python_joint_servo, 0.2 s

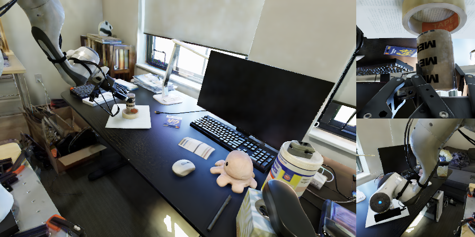R joints 61 48 -25 -100 -60 137 132, 629 304 107, 66 -50 -57, 60 80 0, 45. Camera 68 -457 491, 71 53 -45, 65 -75 13
arm.servo_j([1.060, 0.842, -0.443, -1.741, -1.054, 2.396, 2.312])
arm.gripper.move(0.045)

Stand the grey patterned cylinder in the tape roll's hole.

arm.servo_j([1.056, 0.874, -0.438, -1.730, -1.057, 2.409, 2.335])
arm.gripper.move(0.005)
